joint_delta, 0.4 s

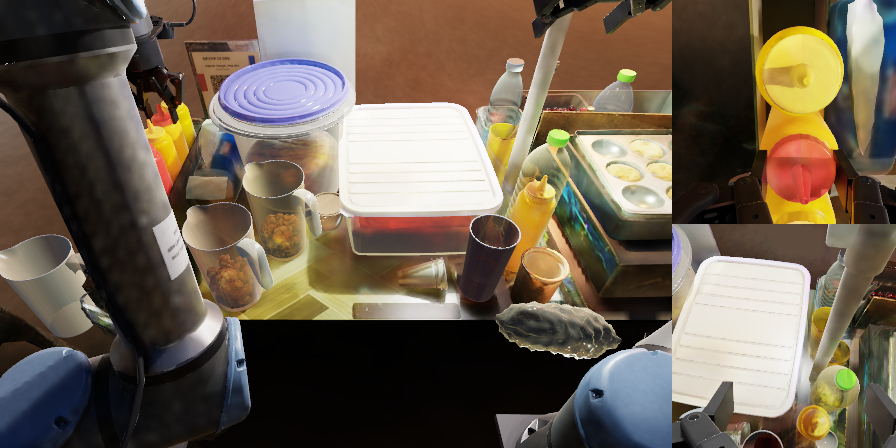R joints -60 -50 -117 -68 79 18, 382 -290 427, 59 11 -80, 15 -99 -3, 88. L joints -70 -108 -90 -72 90 19, 611 377 187, 0 0 -100, 0 -100 0, 46. Camera -170 -18 628, 72 4 -69, 2 -100 -3

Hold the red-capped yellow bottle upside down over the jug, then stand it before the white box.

R539504480542492502500 L500510522468500500460
